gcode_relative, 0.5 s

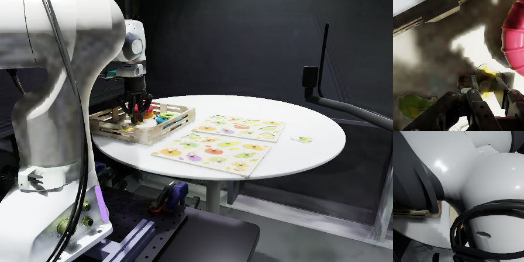R 599 252 20, 0 0 -100, 88 -48 0, 27. Camera -346 -408 371, 86 38 -33, 40 -92 0

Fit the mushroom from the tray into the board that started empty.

G91 G1 X0.7 Y-0.5 Z0.0 A0.5 B0.2 C-0.1 S0.4
